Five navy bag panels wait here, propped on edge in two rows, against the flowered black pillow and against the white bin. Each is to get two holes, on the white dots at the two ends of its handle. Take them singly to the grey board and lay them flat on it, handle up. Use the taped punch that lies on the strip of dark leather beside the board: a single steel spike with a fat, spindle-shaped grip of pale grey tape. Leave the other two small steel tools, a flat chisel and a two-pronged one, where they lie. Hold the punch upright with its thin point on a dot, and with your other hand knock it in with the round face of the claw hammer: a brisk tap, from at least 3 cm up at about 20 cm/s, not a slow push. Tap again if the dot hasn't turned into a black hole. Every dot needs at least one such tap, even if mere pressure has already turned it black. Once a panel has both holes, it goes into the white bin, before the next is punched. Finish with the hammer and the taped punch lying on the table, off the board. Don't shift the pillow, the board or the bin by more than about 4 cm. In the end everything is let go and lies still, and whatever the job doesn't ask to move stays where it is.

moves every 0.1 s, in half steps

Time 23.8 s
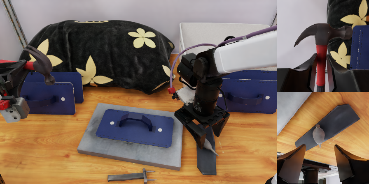C541 R548630343502600499582498557065 L426579367569501572501600497022

R488524510505494507500
R488522510503494507500
R489522508503494506500
R489524506501496506500
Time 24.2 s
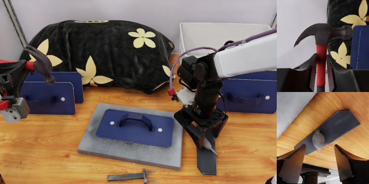C541 R547633344501600502582498557065 L426579367569501572501600497022

R489524504499496504500
R491518504499496504500
R491516504497496505500
R492516499494496503500
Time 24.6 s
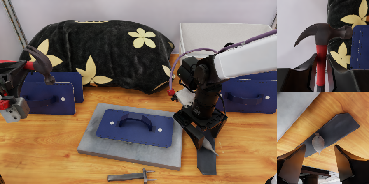C541 R547634345500600504582498557065 L426579367569501572501600498022

R493514497494496503500
R493514497494496503500
R493514497494496503500
R495514497494496501500
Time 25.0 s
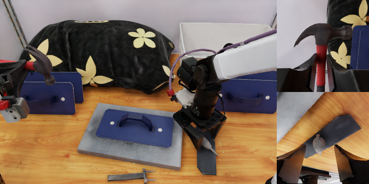C541 R547634345499600503582499558065 L426579367569501572501600498022

R497510496
R498504498
hold
hold
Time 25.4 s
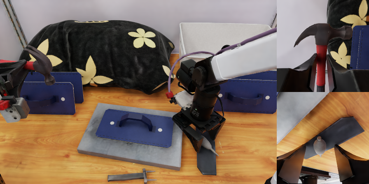C541 R546636344499600501581500559065 L426579367569501572501600498022

hold
R498498502500500500460
R498498502500500500460
R498498502500500500460
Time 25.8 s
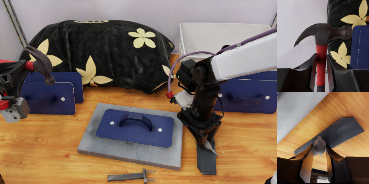C541 R546636344499600501581500559025 L426579367569501572501600498022

R498498502500500500473
R500498502500500500476
R500498502500500500477
R500498502502500500477
R498486502505498503490 L506500499
R498474502508496509490 L514500499500502500490
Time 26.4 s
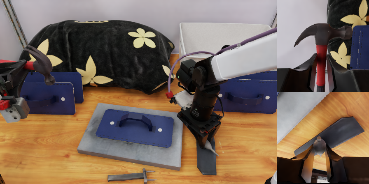C541 R546636344499600501581500559024 L426579367569501572501600498022

R498446502516492519490 L530500496500504500490
R496416503524490530490 L542500496
R500426500521492525490 L534500496
R497430493521488527490 L536506497498500498490
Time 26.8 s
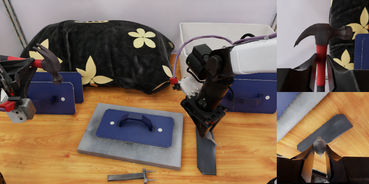C541 R545625347486598514578502562024 L433576366574500568500600501022

R493444485518484529490 L539514501493498497490
R483454485521482535490 L551518503491498498490
R474456493528482542490 L563518498491498498490
R461464499530480543490 L559516499493496497490
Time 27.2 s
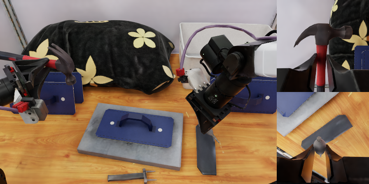C541 R544618345471593521573508568024 L443576365578500563500600500022

R453472509533480547490 L551516503494492499490
R448472518537480548490 L548516505494490499490
R445468522540480550490 L546514508496490501490
R444462527542480551490 L548508507498492500490
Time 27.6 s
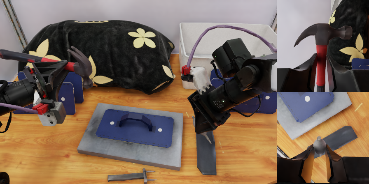C541 R538617345451582529566513574024 L455578363581502559500600497022

R442456529544478551490 L549504509500492500490
R442456529546478552490 L549496509502492500490
R442452527546478552490 L550482509508492499490
R442450527548478552490 L550466509513492495490
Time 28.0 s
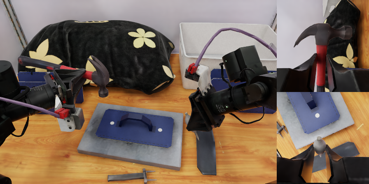C541 R533615347435568535558514580024 L464583363582509557497599490022

R442444527549478554490 L553452511517492495490
R442440527549478554490 L555440510521494492490
R444436525549480556490 L555434510522494490490
R444432525549480554490 L555436510522494488490
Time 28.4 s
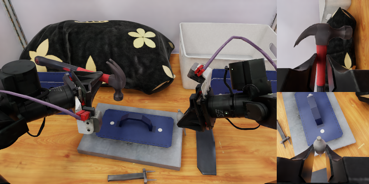C541 R525612349418543539547512587024 L476585362583513554492599488022

R446434524549480554490 L556440508522494486490
R448450524543482545490 L554446506522494486490
R451460521538486538490 L550448505521492484490
R459460518534490528490 L534442506523492481490
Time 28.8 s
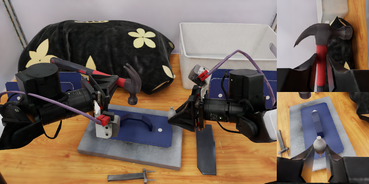C541 R519613352411524538541510591024 L486588360584515552489599488022

R464462515530492521490 L524438508523490481490
R470470512525496516490 L516432509523490480490
R475482507519496513490 L514432508521490480490
R480490504514498510490 L513436506521492480490
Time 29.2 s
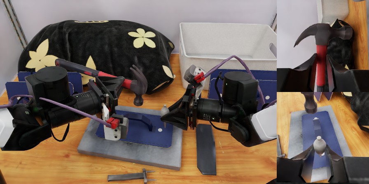C541 R515612354408517536537505593024 L489589360584514553490599490022

R485492505512502508490 L511440506519494480490
R489486506512502508490 L509440506519494480490
R489490506509504506490 L509440506517494483490
R491494506509504506490 L511440504517494483490
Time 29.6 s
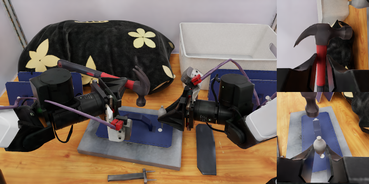C541 R513614354408516536537504593024 L491590360583514554490599490022

R491496506509504504490 L511440502517496481490
R493492503507502505490 L507440503517496481490
R496486503507504505490 L503442506517496483490
R498482502509502506490 L501440504517496483490
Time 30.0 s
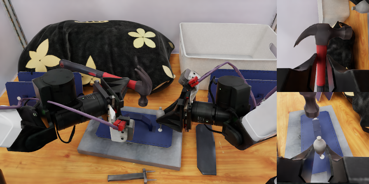C541 R512615355408516536537504593024 L492589360583513554490599491022

R498482502509502506490 L501440504517496483490
R498482500507502505490 L501442504515496483490
R500484500505502505490 L501444504515496483490
R500486498505502505490 L501452504514496485490
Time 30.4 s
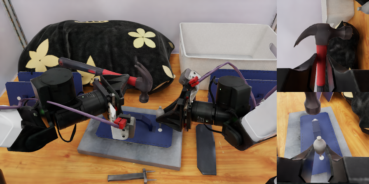C541 R512614355408514536537504593024 L492586360583508555494600494022

R500486498505502503490 L498462502510498488490
R500488500 L498476500507500493490
R498490502 L500490500
R500492502
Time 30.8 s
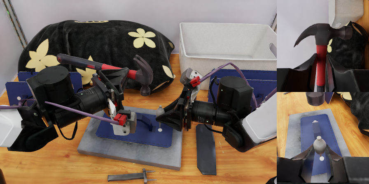C541 R512613355408513537538503592024 L493582361583502556499600499022

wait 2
L498504500
hold
L500504498
L501504496
R500504500 L505504495
R502506500 L509504496
R504512497 L519502494
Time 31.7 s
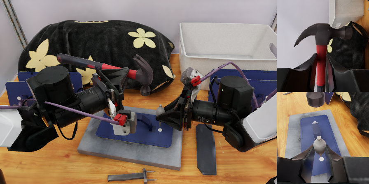C541 R512613355408512537538502592024 L493581361583502556499600499022

R506518497 L529502493
R507522497 L537504493
R505526495 L536508497
R505524495 L529510501496494503490
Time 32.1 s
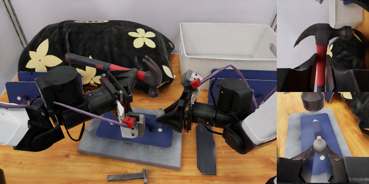C541 R512615354408513537538503592024 L499581358585502553498600499022

R504520497 L523506502498494502490
R504516497 L519504503500494500490
R504516499 L517506503498494500490
R504516497 L517510503498494502490
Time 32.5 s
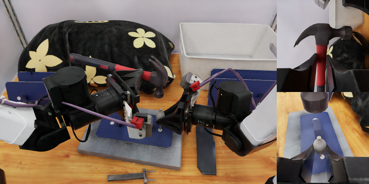C541 R512616354408513537538502592024 L502581358584502554498600499022

R504514497 L517506503
R504514497 L515504503
R504512497 L509508504
R504512497 L505510503
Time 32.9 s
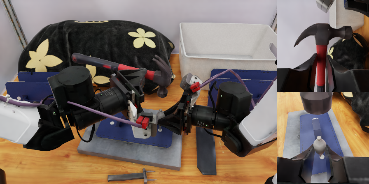C541 R512616354408512538538502592024 L504580357584502555498600499022

R504512497 L503512504
R504512497 L503510504
R504510497 L503510504
R504506497 L503510504
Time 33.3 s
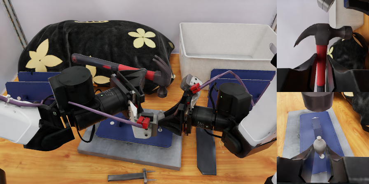C541 R512617354408512537538502593024 L504581358583503555498600498022

R504506497 L502508502
R502506498 L502504502
R500504498
R500504498
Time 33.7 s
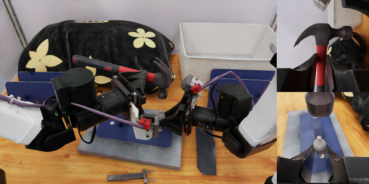C541 R512617354408512537537502593024 L504582358583504556497600498022

R500504498
R500504500
R500504500
R500504500
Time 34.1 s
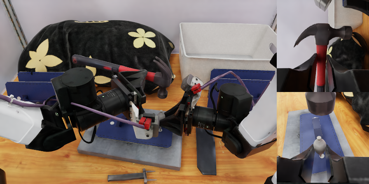C541 R512617354408512537537502593024 L504582358583503556497600498022

R500504500
R500504500
R500504500
R500504500
R500504500
R500504500
R500504500
R500504500
R500504500
R500504500
hold
L500500498
L501502494
L502502491
R502504500 L502502489
L499522494
L496540499
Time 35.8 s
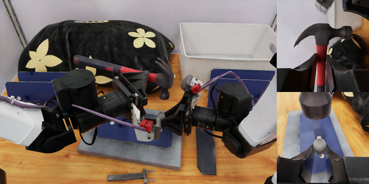C541 R512617354408512537537502593024 L506581357583502555498600499022

L494572499
L491598498
L485616495
L482554493
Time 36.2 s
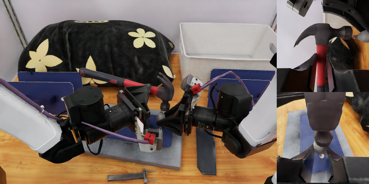C541 R512617354408512537537502593024 L507594358583503556497600498022

L482484491
L480454490
L482456491
R500484500 L488442492
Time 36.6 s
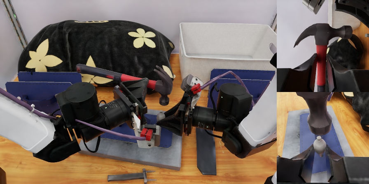C541 R512617354408512537537502593024 L505586357583499556501600501022

R500466500 L495438497495500507490
R502466498 L495458497494500509490
R498468502 L493478497495500507490
R496470509511500504490 L493512497494500509490
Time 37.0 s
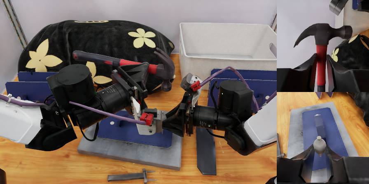C541 R513617352408517536538507592024 L505575357583496556504600502022

R494470513513500506490 L495536497490500514490
R495466515516500507490 L495534497492500514490
R495466515516500507490 L495524497494500509490
R495466515516500507490 L495516497497500507490
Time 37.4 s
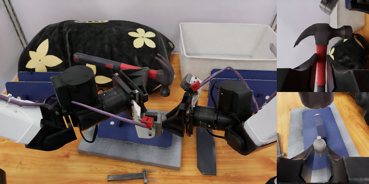C541 R513617352408517536538507592024 L505579357583502556498600499022

R494468513516500507490 L493506497
R494470513515500505490 L493500497
R496476509511500506490 L495496497
R497484507509500504490 L496498499
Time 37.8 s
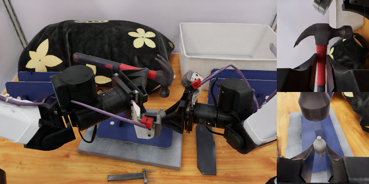C541 R513614354408513537538503593024 L505579357583503556497600499022

R498490502 L498504498
L498506498
R500504498 L498506498
R501508496 L498504498
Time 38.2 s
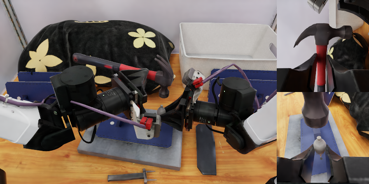C541 R512612355408511537538500593024 L505580357583503556497600498022

R501510496494500499490
R501510496
R501508496
R501508496
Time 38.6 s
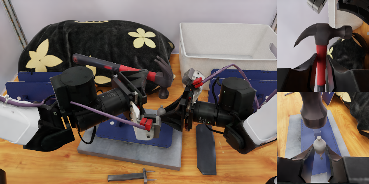C541 R512613354408511537538501593024 L505580356583504556497600498022

R501506496
R501506496
R502506498
R502506498
R502506498
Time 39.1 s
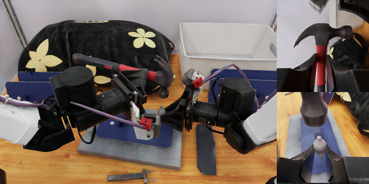C541 R512613354408511537538502593024 L505580356583503556497600499022

R502504498
R502504498
hold
R497498493500504498490 L496500503
